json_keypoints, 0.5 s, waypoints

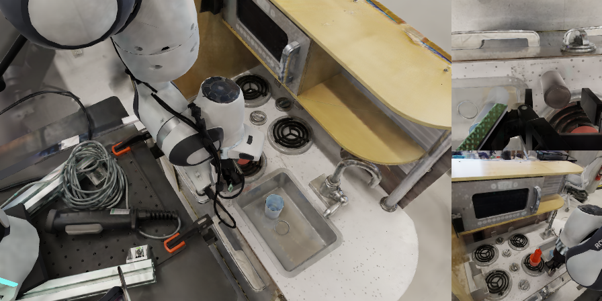R 476 2 55, 0 0 -100, -1 100 0, 56. Camera 266 -373 883, 26 46 -85, 87 -50 0
{"arm": {"points": [476.8, 2.8, 174.9, 477.0, -35.6, 54.9, 475.9, 40.6, 54.8]}}

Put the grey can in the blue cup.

{"arm": {"points": [475.9, 3.0, 176.5, 475.8, -7.4, 56.6, 475.6, 12.8, 56.5]}}
